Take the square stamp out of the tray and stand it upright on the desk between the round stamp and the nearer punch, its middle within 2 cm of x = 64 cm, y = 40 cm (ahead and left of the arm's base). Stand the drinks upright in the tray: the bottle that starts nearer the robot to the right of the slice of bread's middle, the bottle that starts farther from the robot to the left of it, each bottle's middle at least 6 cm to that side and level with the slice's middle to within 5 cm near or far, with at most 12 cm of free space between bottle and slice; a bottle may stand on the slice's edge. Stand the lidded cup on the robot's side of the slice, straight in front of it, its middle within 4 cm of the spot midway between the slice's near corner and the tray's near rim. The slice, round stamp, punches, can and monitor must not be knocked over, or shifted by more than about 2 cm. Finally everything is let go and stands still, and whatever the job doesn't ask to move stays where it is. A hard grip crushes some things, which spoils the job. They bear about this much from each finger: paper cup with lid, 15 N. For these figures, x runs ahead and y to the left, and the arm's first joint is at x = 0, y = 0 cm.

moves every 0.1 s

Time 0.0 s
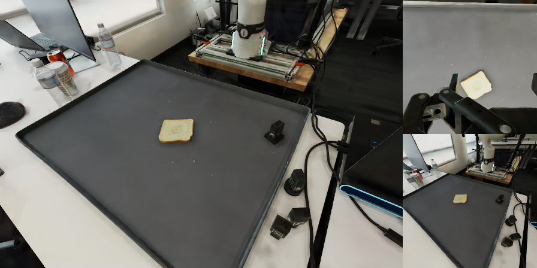C547 R498528406503600500584498445089e564446505

R504505496500501500477
R509510491499502501477
R520523480498504502479
R531534469497506503489
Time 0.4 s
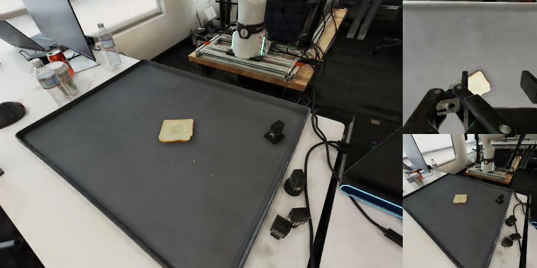C547 R500529404502600500583498445068e564446505

R539544461497508504500
R543549457496509504500
R543551456496509504500
R542552456496509504500
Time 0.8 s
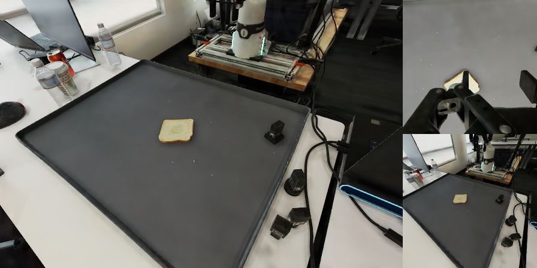C547 R514545391498600496579500439066e562444499

R542551456496510504500
R542551456496510504500
R543551455496510503500
R542552455496509503500
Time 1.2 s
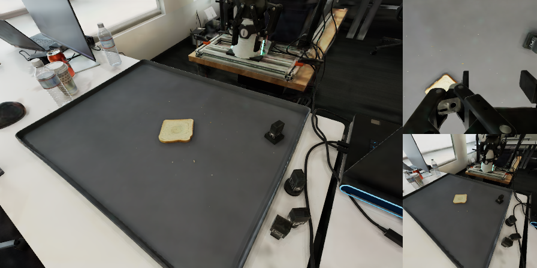C547 R526557380493600493574500432066e560442489

R541552454496509504500
R539552453496509504500
R539551450496510503500
R539550448496510502500
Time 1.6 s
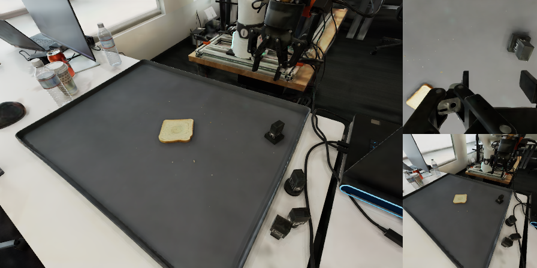C547 R540574368485598490567502426066e553443470

R536546450496509501500
R533542452496508500500
R524532461497507498500
R519524469498505498500
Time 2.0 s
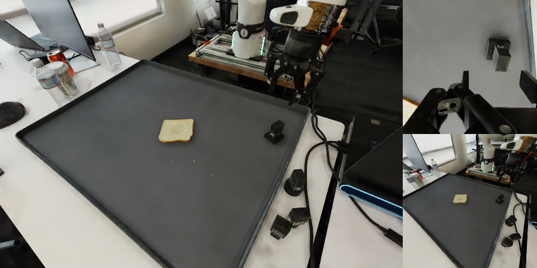C547 R550586358484598488562501422066e543447454

R511513478498503499500
R504505485
R500500490
R498498493
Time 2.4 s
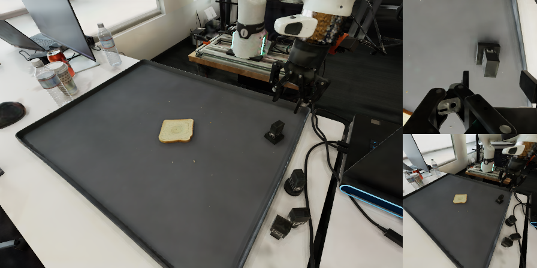C547 R552589355485598488561500421066e540449448

R498498494
R498498495
R498499496
R499500498
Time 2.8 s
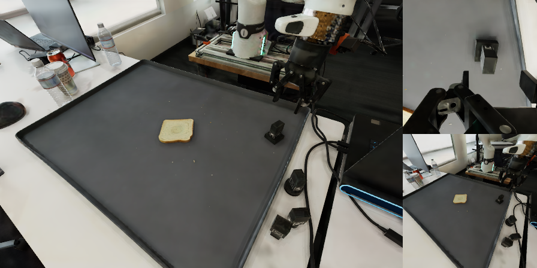C547 R552588353484598487561499421066e540449448

R499500499
hold
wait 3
R498504500501501500500
R498508499
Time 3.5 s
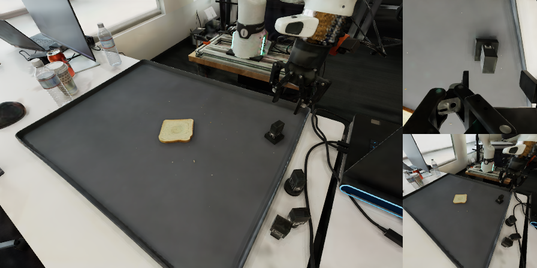C547 R551588353484598487560500420066e540450447

R496520495501503500500
R495530493500505500500
R495537491500505499500
R496540490500504499500
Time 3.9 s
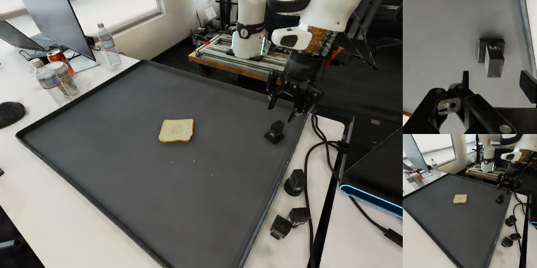C547 R549596352481597488557501418066e537453442

R498538490500502498500
R500534490
R503525491499500497500
R504518492498500497500
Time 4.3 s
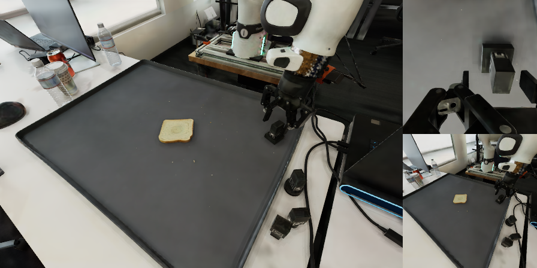C547 R547605351480598490556503417066e534459434

R505509494498500497460
R505504495498500497460
R506500496498500497460
R505499497498500497460
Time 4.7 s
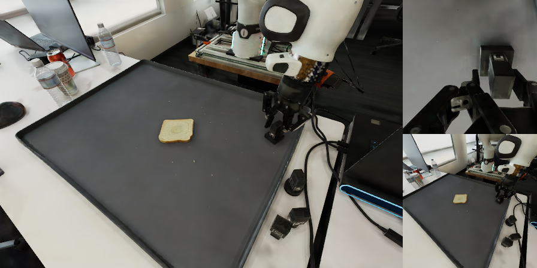C547 R547607350481598490555503417040e534460432

R505499497498499497460
R505499498498499497466
R504499499498500498475
R503500501499500499480
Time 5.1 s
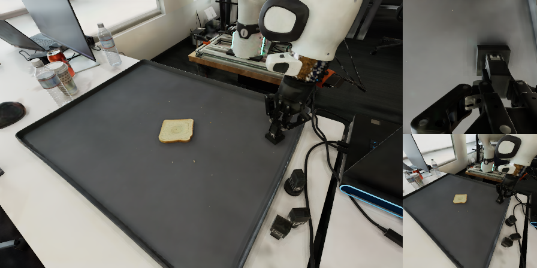C547 R548607349482598489556501417021e534460432

R502500502500500499480
R501500503500500500480
R501500503
R501500503
R501500503
R501500503
R500495503
R500490503
R500476503
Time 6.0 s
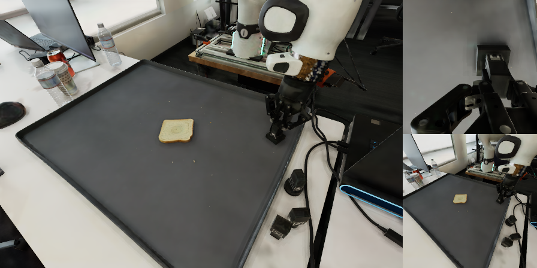C547 R548607349483598488556500417021e534460433

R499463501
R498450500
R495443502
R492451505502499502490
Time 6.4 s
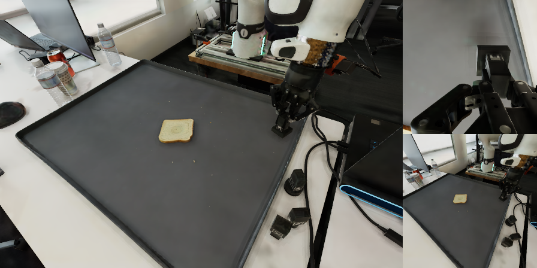C547 R550598347485598487555497416021e536456438

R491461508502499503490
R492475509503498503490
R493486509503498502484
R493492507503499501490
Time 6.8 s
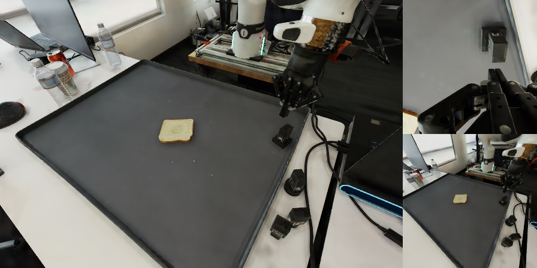C547 R550590348484598486555497417005e539451444

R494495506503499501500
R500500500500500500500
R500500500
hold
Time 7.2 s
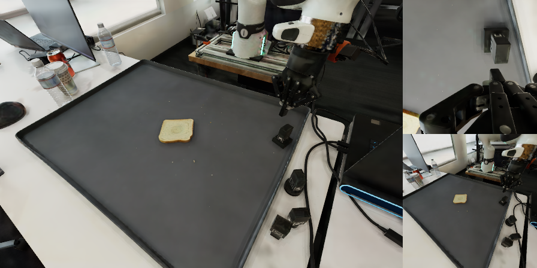C547 R549590349484598487555498417001e539451444

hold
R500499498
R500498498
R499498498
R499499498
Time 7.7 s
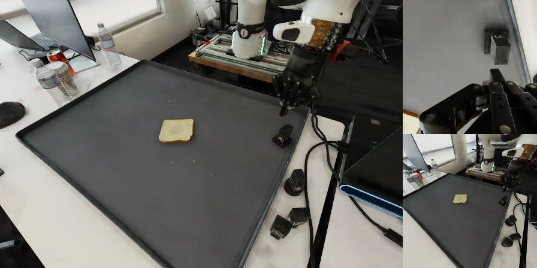C547 R550590349484598487555498417001e539451444

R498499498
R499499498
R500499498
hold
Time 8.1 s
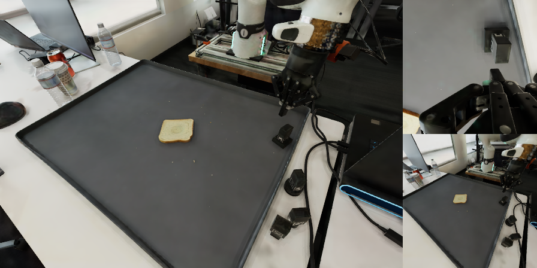C547 R549590349484598486555498417001e539451444

hold
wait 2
R501501498500500500540
R502502498500500500540
R506505497501500500540
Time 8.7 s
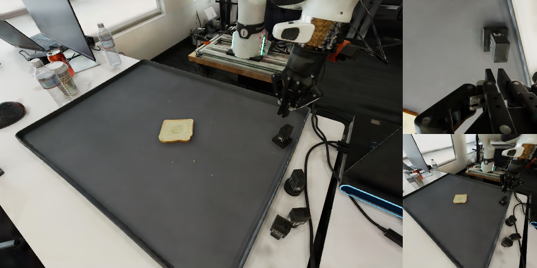C547 R549590349483598486555497417017e539451444

R510508496501499500540
R514511494502499500540
R516514494503499500536
R515519493503499500527
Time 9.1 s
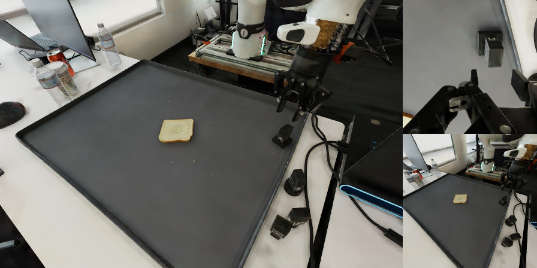C547 R553591347484598485556497417052e538452443

R511523493503499501519
R504530494503499501510
R499535494503500502500
R496538494503500501500
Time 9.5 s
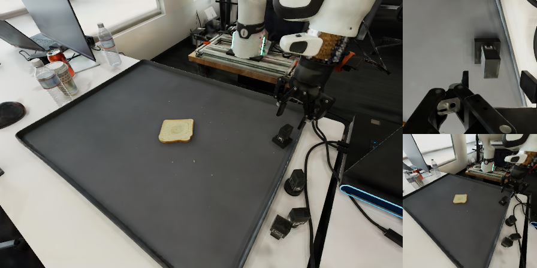C547 R554596347484598486557498418066e537455438

R496538494
R498533494
R500526494
R501518494501500500460
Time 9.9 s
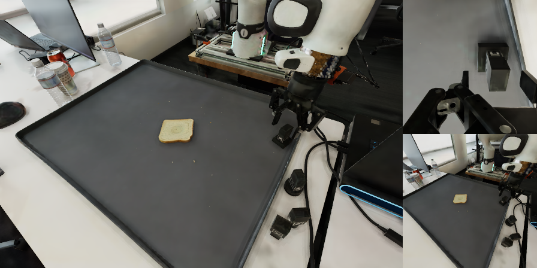C547 R552604346483598488557499418065e535460432

R502512495500500500460
R502508496500500500460
R502507497500500500460
R502507498501500500460
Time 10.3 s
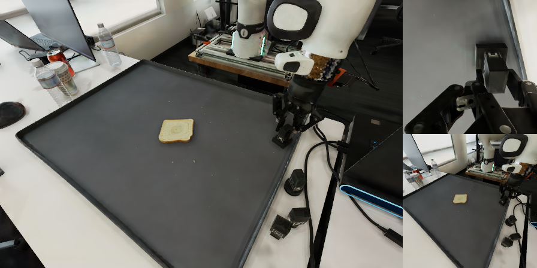C547 R552605345483598487557499418031e535461431

R502507498501500500466
R502506499501500500475
R502506500501500500480
R501506501501500500480
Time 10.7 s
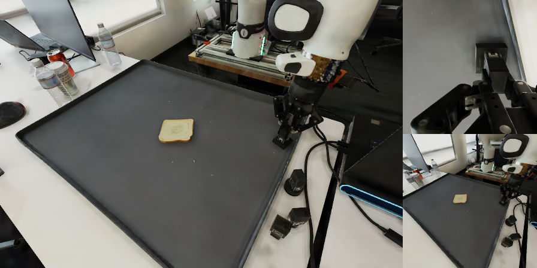C547 R553605344483598487557499418021e536461431

R501506502501500500480
R501506502
R501506502
R501506503
R501506503
R501501503
R501496503
R501482503
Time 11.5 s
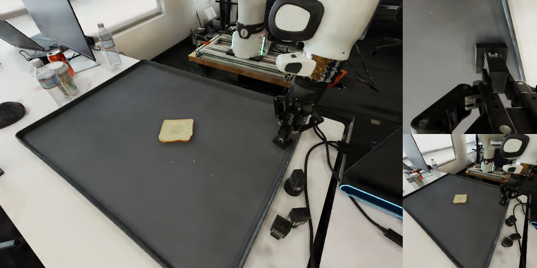C547 R553605344483598487557499418021e536461431

R501468503
R500455503
R497444504
R495447506
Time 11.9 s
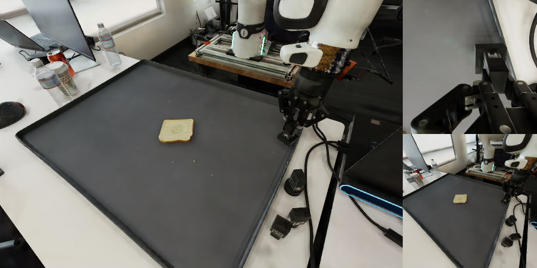C547 R554599342485598487556498417021e537458434

R495456510
R493471515502499502490
R493483517503499502490
R492489517503499502490
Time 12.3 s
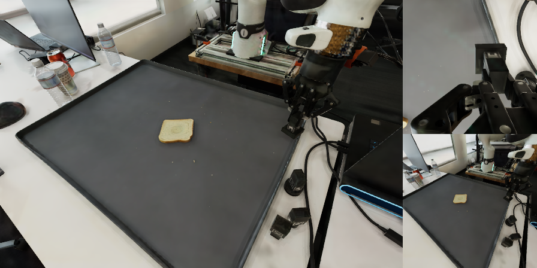C547 R555590341485598486556497417021e539455439

R493492516503499502490
R493491515503499502490
R494491514503499502490
R494490512
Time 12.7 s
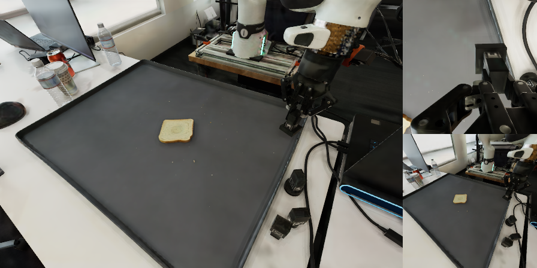C547 R554590343484598487556498417021e539454440

R496492509
R498495505
R499498502
hold
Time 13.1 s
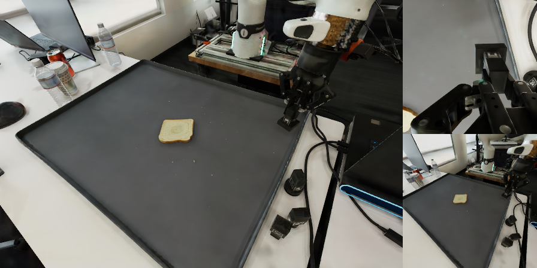C547 R553587345483598488557500418021e540452443

R501502498
R501502498
R501502498
R501502498
R501502498
R501502498
R501502498
R501502498
R501502498
R501502498
R501501497
R501500497
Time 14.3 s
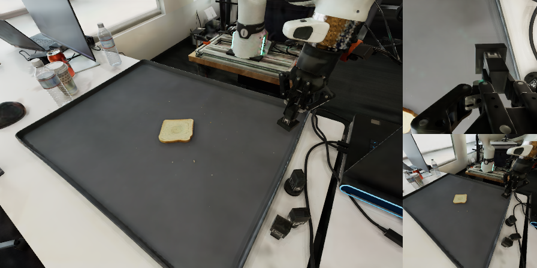C547 R553588346483598489557500418021e540452443

R500500497
R500500497
hold
hold
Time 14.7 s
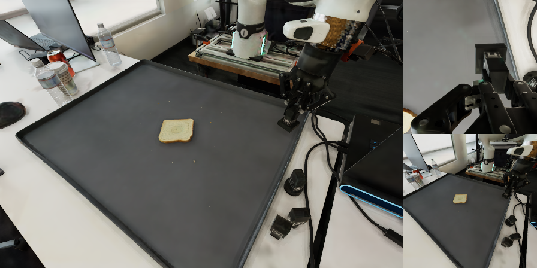C547 R553588345483598488557500418021e539453442

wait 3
R497500496499497500490
R495500492499494500490
R488501481499485500490
R482503471499478500490
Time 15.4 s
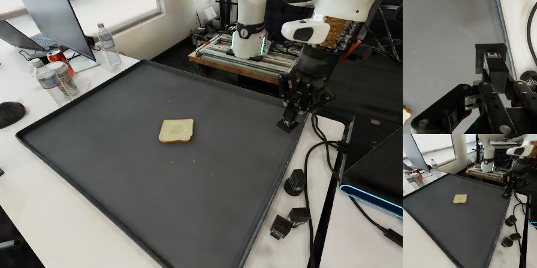C547 R551588343484598487563500422021e538453441

R476505463499473500490
R473507457499470500490
R473508455499467499490
R474508453499466499490
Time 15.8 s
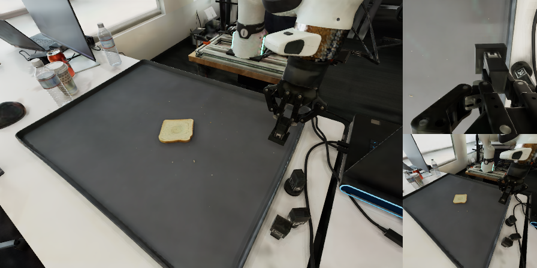C547 R543588332488598483582501443021e532457437

R476507452499466499490
R478506452499466499490
R482507451499468499490
R485509452499469499490
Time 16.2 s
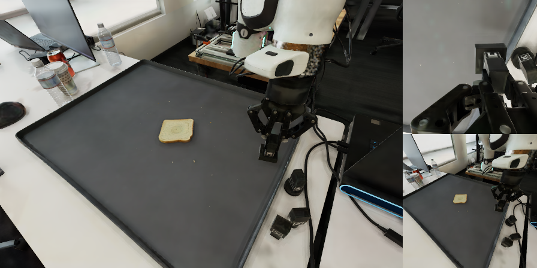C547 R534590319493598480596501473021e524465431

R490512453500472499490
R494515454501474499490
R501515458501480499490
R506514461501485499490
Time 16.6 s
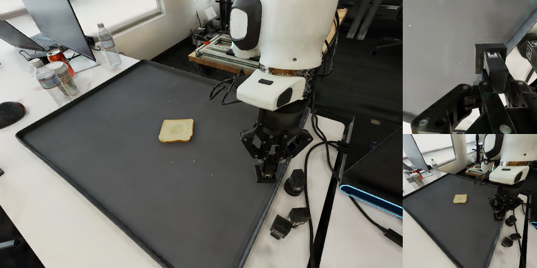C547 R531594307499598478600501497021e518475424

R513513467501490499490
R518511472501494500490
R521509476501497500490
R520507480
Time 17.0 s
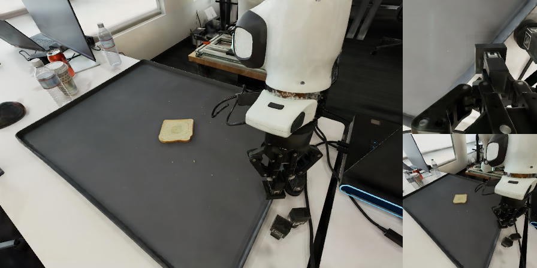C547 R536597300502598479600498503021e517482419

R514504485
R508503489
R503501493
R500500495
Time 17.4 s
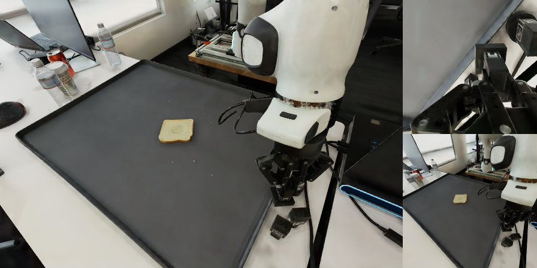C547 R539599297503598479600498504021e518485417

R499499497
R500499498
hold
hold
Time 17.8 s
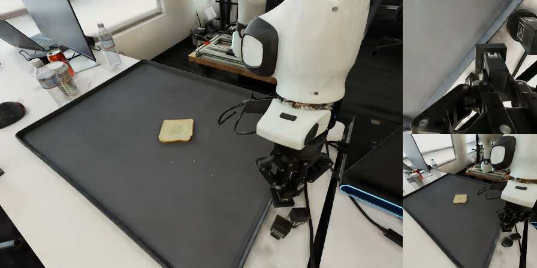C547 R539599297503598479600498503021e518485416

hold
hold
hold
R498500501
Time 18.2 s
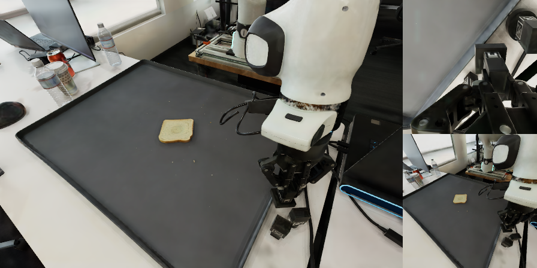C547 R539598296501598479600499504021e520485416

R498500501
R498500501
hold
hold
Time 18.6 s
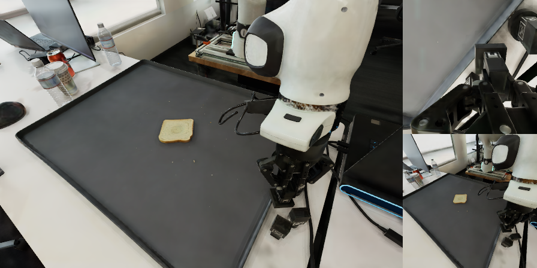C547 R539599296501598479600500504021e520485416

hold
R502499500
R503500499
R507501498
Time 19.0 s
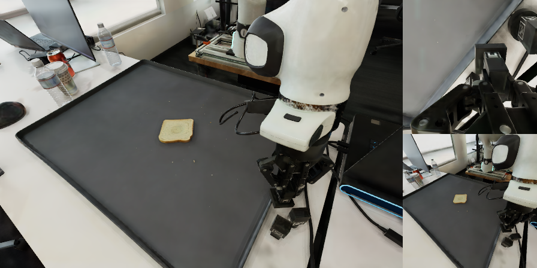C547 R539599296501598479600500504021e520485416

R510502496
R513504494
R513505493
R510505493
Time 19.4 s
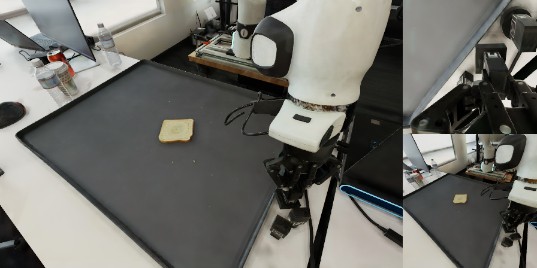C547 R542599296501598479600500504021e521486415

R507505494
R504505495
R501504496
R500503497
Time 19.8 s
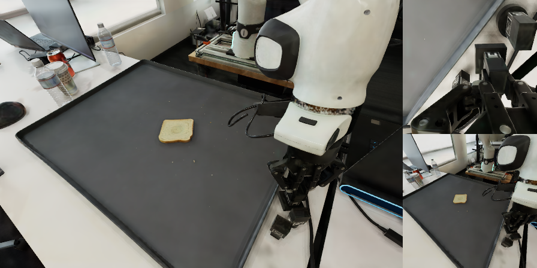C547 R543599295501598479600500504021e522486414

R500503497
R501503497
R501503498
R501502498
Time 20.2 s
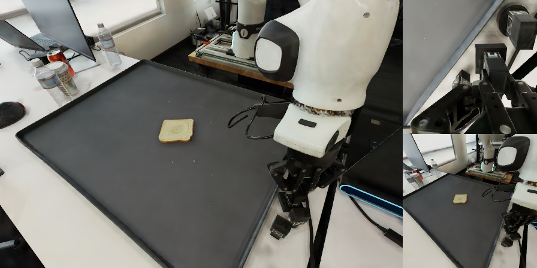C547 R543600295501598479600500503021e522487414

hold
hold
hold
hold
